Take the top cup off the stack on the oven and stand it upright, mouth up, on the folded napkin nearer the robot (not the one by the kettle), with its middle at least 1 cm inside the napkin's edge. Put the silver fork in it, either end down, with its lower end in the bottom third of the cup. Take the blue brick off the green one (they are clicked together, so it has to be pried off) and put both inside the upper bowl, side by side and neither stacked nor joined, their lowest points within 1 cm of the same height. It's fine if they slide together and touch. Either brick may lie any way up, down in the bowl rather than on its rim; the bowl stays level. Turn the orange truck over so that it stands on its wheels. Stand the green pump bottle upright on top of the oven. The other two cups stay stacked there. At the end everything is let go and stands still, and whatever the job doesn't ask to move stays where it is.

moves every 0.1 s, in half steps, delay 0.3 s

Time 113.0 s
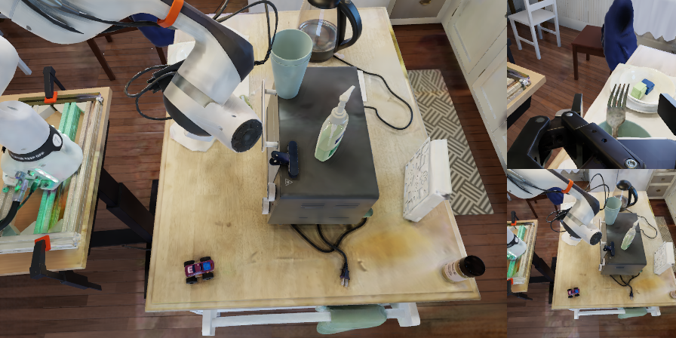C563 R449656397450539577584498555080e390557357

R498512487494492502500
R501512487494492502500
R502510489496494501500
R506508494
R505508497
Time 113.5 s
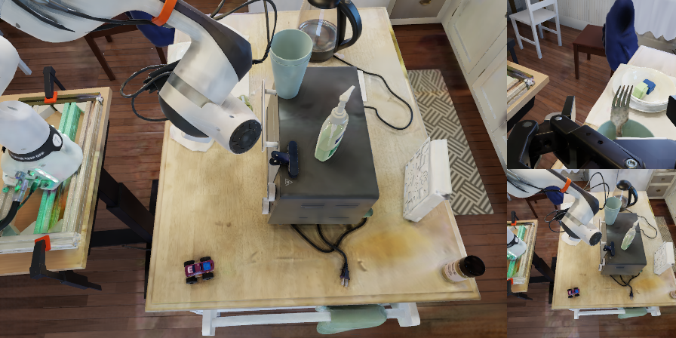C563 R448654394450540577583499555089e389556357

R504506499
R502504499
hold
hold
hold
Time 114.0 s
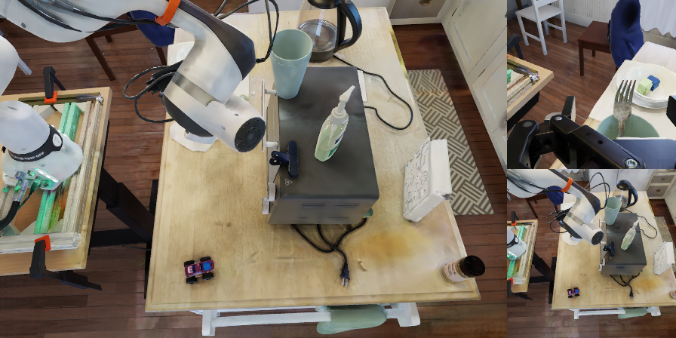C563 R449655393448541575582500557089e390557357

hold
hold
hold
hold
hold
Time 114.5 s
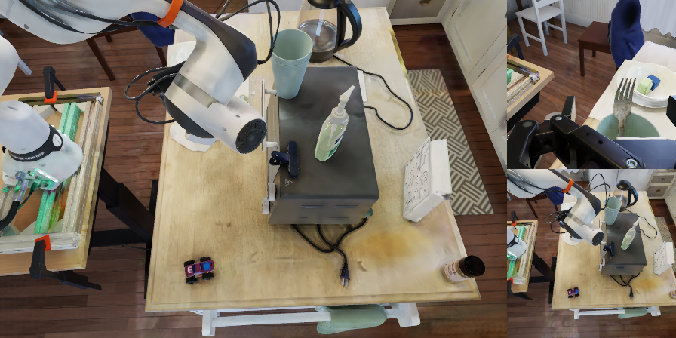C563 R449656393448541575582500557089e391557357

hold
hold
hold
hold
hold
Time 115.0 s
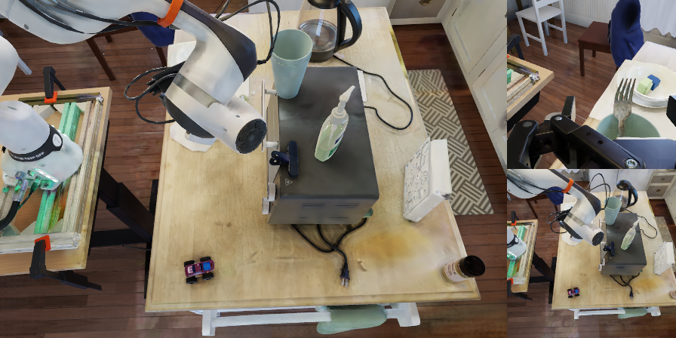C563 R449656393448541575582500557089e391557357

hold
hold
hold
hold
hold
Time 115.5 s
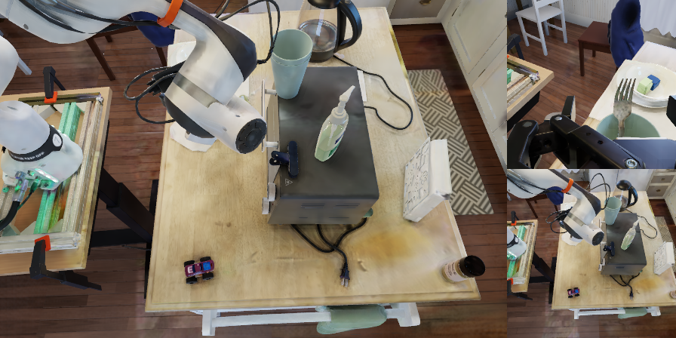C563 R449655393448541575582500557089e390557357

done
